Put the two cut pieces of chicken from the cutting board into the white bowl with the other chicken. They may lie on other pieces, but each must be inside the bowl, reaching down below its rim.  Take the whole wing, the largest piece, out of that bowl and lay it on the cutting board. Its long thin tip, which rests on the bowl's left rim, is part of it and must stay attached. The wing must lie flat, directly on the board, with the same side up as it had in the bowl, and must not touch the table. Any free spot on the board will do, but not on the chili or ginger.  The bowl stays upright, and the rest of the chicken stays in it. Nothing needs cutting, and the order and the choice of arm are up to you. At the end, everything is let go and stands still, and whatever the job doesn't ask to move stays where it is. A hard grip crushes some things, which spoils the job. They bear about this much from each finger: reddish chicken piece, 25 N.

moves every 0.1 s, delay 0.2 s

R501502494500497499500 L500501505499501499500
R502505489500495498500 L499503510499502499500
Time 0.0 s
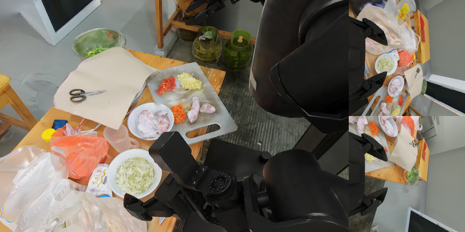C551 R505626473418557501503503600093e614617426 L478627309434559546557501582093e603587274

R504513470501486494491 L497506529496507497494e470504470
R506519453501478491491e525485529 L496511543494511494494e445514461
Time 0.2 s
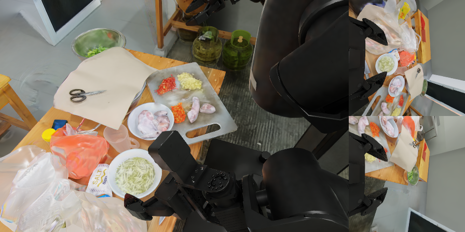C551 R505626472418558499501503600093e615616427 L478628310435560546558501582093e601588273

R508524442502473489483e525481538 L495511558492516494490
R510526439504472488488 L492511563491516495492
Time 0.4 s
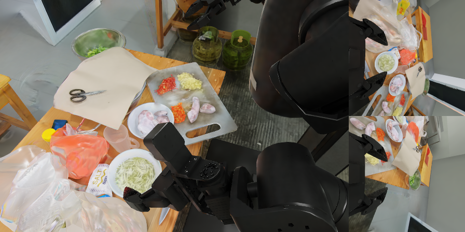C551 R506629465422561490489502599089e618614430 L477630316439564546561501579091e594590268

R510527435504471488484 L491509568491518496490
R510527435505470489489 L491509568491518496493e378516504
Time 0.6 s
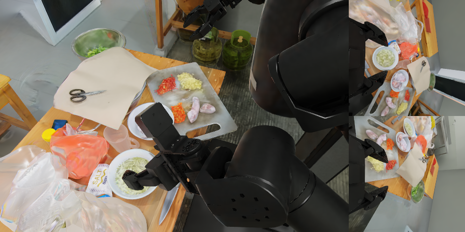C551 R508634454430567477471502596080e622611438 L477634326448571547569502573085e578596263

R510527436507470490484 L490510567490517496490
R510526437508470491488 L490516564486517495493e369477515
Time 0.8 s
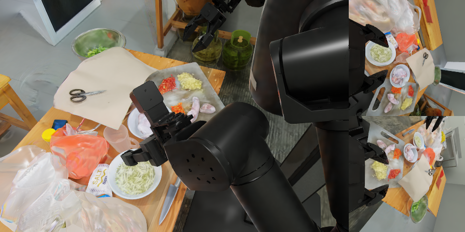C551 R510639441441574466452502588072e623607447 L475636339456575549577504564080e558603263

R509526437509470492484 L490523568483520496490e370474535
R509526438510470493489 L490529568480521497493e381472552
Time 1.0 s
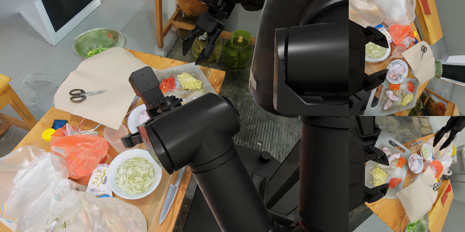C551 R512644428454579459435502576063e619605456 L475638350461577550582504557075e541604265

R507527445509475495488 L494539561479521498490e407476561
R506528451508479497492 L497546556480520499493e428480565
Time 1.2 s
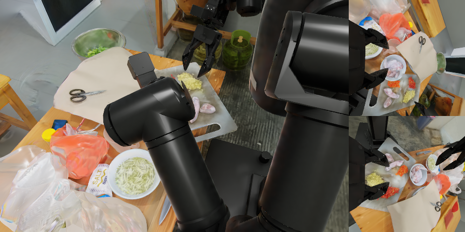C551 R514650415468584456421501561055e609603464 L473641362469582548588505548070e522601270

R504528463504488498494 L501543543485516500493e454485551
R502527472501495499500 L503534528491511500500
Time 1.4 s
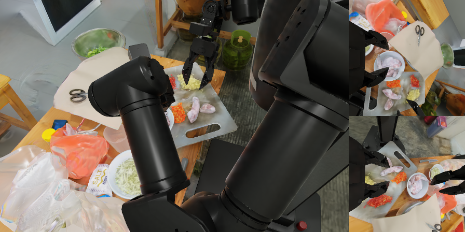C551 R515655405477588457412500547048e599603467 L472648373475587542593509537065e507598280

R501520486 L502520511496505500500
R502512492 L502510505
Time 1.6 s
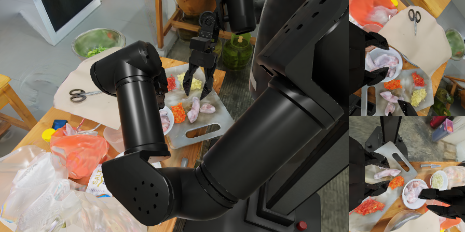C551 R516661398481589458409500541045e594605466 L472656381479591536596512526062e499595289

R500505497e503505493 L500504501e493491497
R500502498e502504494 Le493491497
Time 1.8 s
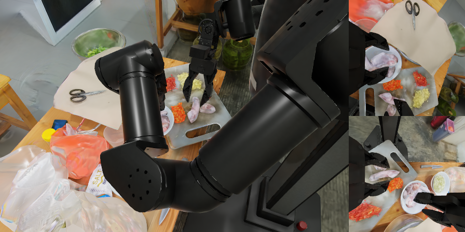C551 R516664395482589458409501541044e594607464 L472660383480592534596512523060e497594292

L498500497
hold
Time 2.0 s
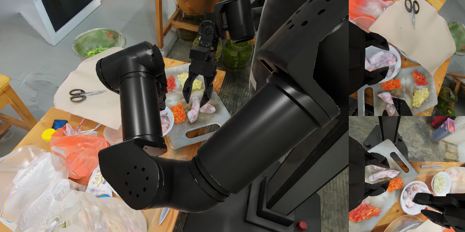C551 R516665395482589458409500541044e594607463 L473660383481592535597512523060e496593291

hold
hold
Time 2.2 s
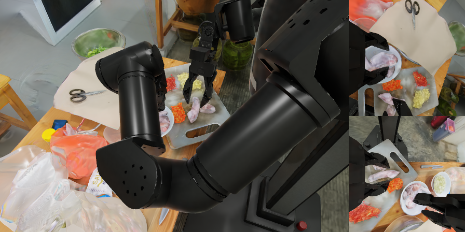C551 R516665395482589458409501541044e594608462 L473660383480592534597512523060e496592291

hold
R500502500501499500500 L499503502
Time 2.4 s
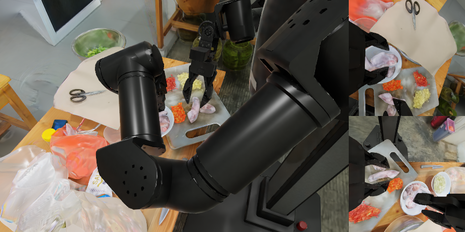C551 R516665395482589458409501541044e594608462 L473660383480592534597512523060e496592291

R500504500502499499500 L499506503500501500500
R501510499504497498500 L499513505500502499500e492490500
R501515499506496498500 L498518507500503500500e490488502
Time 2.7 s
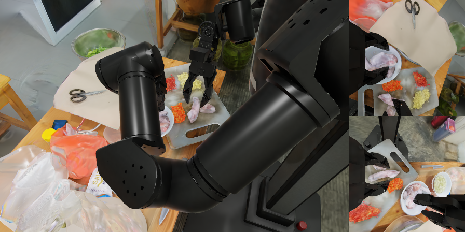C551 R516666395482589459408501540044e594608462 L472661383480592535597512523060e495592291

R501515499505497498500 L496520501
R500513499503498498500 L499519500
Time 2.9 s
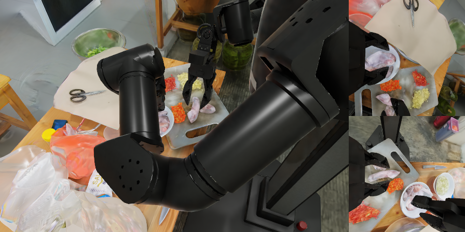C551 R517668395484591461408500538044e591608462 L472663385481591536597512522060e494591291

R500512500 L500516499
R500511500e505504494 L501514500
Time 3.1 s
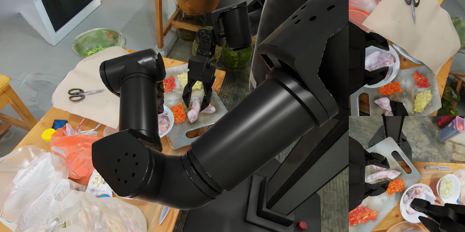C551 R517671395486592464407501537044e589608462 L471667386481591535597513520060e493590291

R501507500e506504494 L502511499e497497500
R501505500 L502508499e496495500
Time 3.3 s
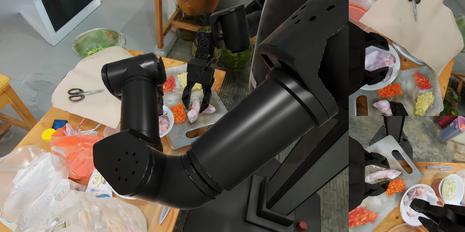C551 R516673395487593464407501536044e589609461 L471670386481591535597513520060e493590292

R500502500500500500491 L499504498499500500491
R500501500500500500491 L499502498499500500491
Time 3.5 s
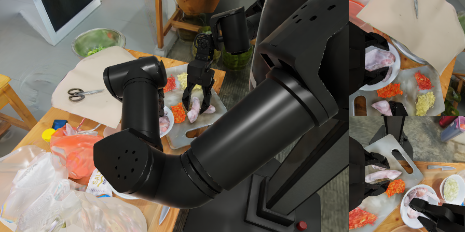C551 R517675395487593464407501536044e590609460 L472672386481592536597512520060e493590292

R500500500500500501482 L500500499500500500482
R500500500500501501482 L501500499500500500482
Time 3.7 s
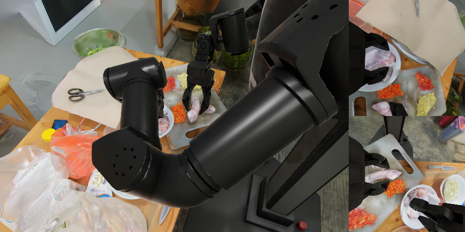C551 R517675395487593464407501536040e590609460 L471673386481592535597512520056e493589292

R501500500500500500482 L500500500500500500482
R500500500501500500483 L500500500500500500482
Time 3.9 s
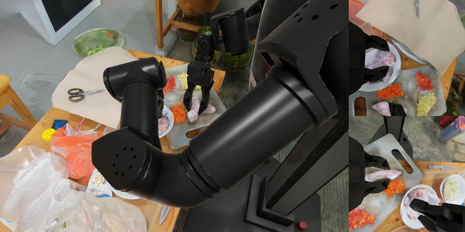C551 R517675394487592464407500536030e591609460 L471673386481592535597512520049e492589292

R500500500501500500483 L500500500500500499482
R500500500500500500491 L500500500500500499491
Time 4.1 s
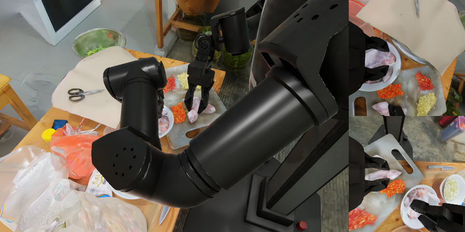C551 R517675394487592464407500536027e591610460 L471673386481592535597512520046e492589292

R500500500500500500491 L500500500500500500491
R500500500500500500491 L500500500500500500491
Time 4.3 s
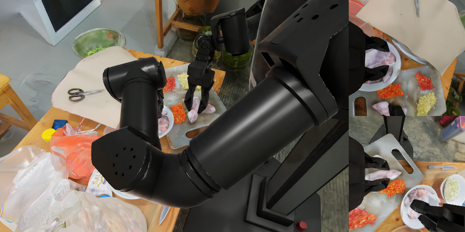C551 R517675395487593465407500536027e590610460 L471673386482592535597512520046e492589292

hold
hold
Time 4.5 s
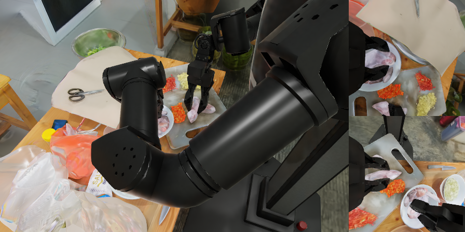C551 R517675395486593465407500536027e590610460 L471673386482592535597512520046e492589292

hold
R500498500 L500497500
R500496500 L500495500
R499488500 L500484500
R498481501 L500474500
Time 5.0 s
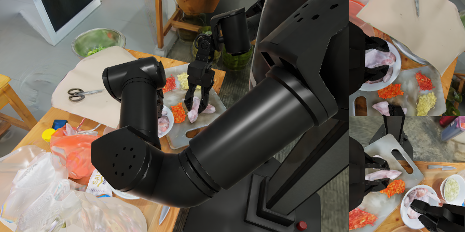C551 R517675394487593465407500536027e590609460 L471672386482592535597512520046e492589292

R495474501499502501490 L498465501
R493472502498503501490 L498463499
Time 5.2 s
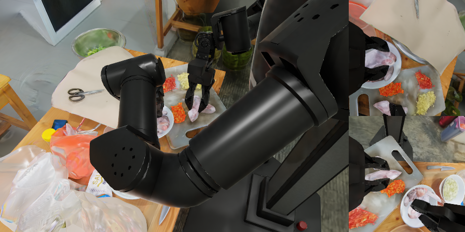C551 R517672394487593465407501537027e589609460 L472669385482592534597511520046e492588292

R487472501498503502490 L505471489e495484486
R482473501499504502490 L512480479e499483475
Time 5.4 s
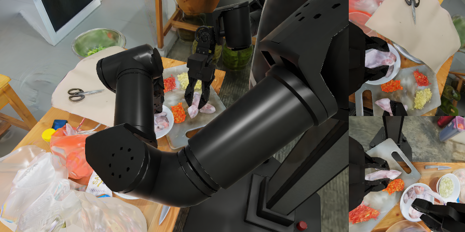C551 R517667395487592464408501538027e587609461 L473662385483592534597511520046e491586291

R470480491499503502490e473506485 L522493463
R461488483e466509476 L528499457
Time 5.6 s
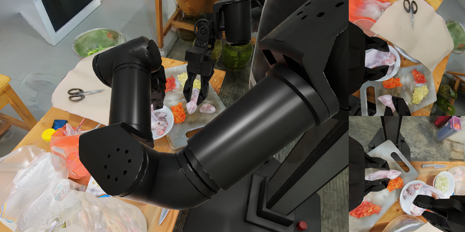C551 R514662395485592464409501541027e584608461 L474657383482592535597511520046e490584288

R453497478 L533503453
R447499476 L533502453
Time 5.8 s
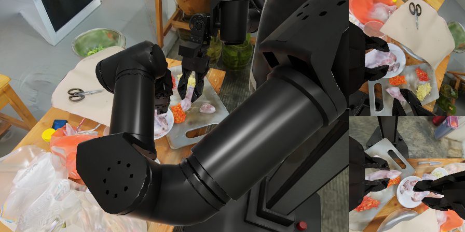C551 R508659393484591463409501542027e578609458 L479656375482592535597512520046e492581281

R445499474 L527502460
R446499474 L527502469
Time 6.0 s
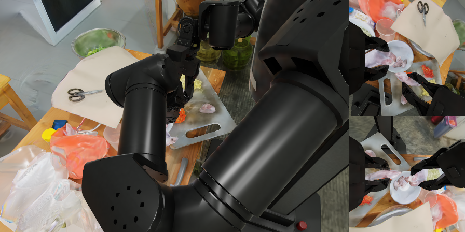C551 R499658388483591463409501542027e570610453 L485656366481592535597512520046e497579271

R451500478e465496466 L515502480
R455500480e470495468 L509501489
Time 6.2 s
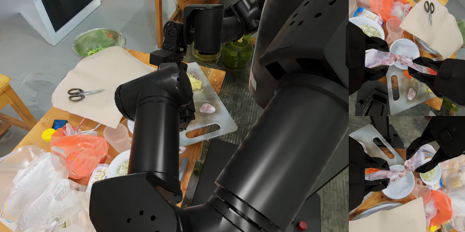C551 R488659383483591463409501542027e561610446 L490657359481592535597512520046e501576264

R470500487 L503500497
R482498493 L501500499
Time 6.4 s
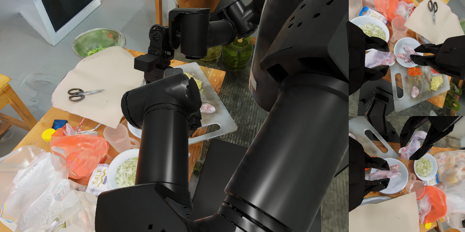C551 R479659378483591463409500542027e554609440 L493657355482592535597512520046e504574260

R492499498
R497499499
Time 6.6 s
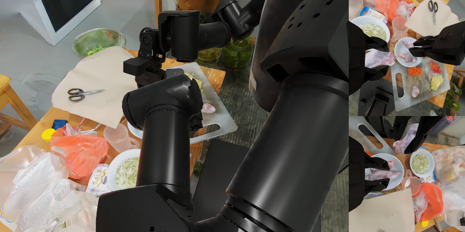C551 R474659376483591463409500542027e551608436 L493657355482592535597512520046e504573260

hold
hold
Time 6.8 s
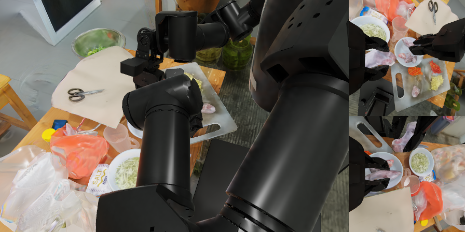C551 R472659375483591463409500542027e550608435 L493657355482592535597512520046e504573260

R499503500
R499506500
R500515499
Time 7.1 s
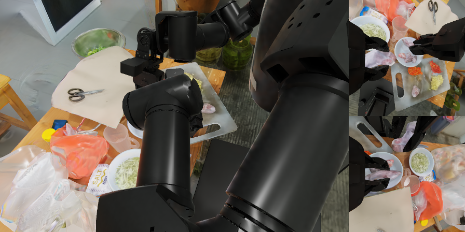C551 R472659375483591463409500542026e550608435 L493657355482592535597512520046e504573260

R500522499
R501523499
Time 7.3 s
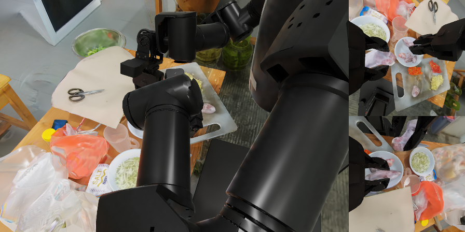C551 R472660375483591463409500542026e551609435 L494657355482592535597512520046e504573260

R502520500
R501512499e501500504
